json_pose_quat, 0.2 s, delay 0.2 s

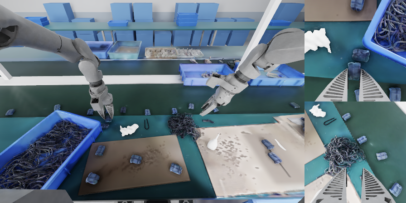R 359 -262 112, 15 31 -94, 90 -44 0, 44. L 386 285 30, 0 0 -100, -10 100 0, 32. Base. Camera -108 23 596, 75 -1 -67, -1 -100 0
{"right": {"position": [0.359, -0.262, 0.112], "rotation": [0.093, -0.837, -0.520, -0.147], "gripper": 0.044}, "left": {"position": [0.386, 0.285, 0.030], "rotation": [0.002, 0.048, -0.999, -0.001], "gripper": 0.032}, "base": [0.000, 0.000, 0.000]}

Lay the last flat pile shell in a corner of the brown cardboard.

{"right": {"position": [0.359, -0.261, 0.112], "gripper": 0.046}, "left": {"position": [0.380, 0.243, 0.053], "rotation": [0.003, 0.049, -0.999, -0.002], "gripper": 0.028}}
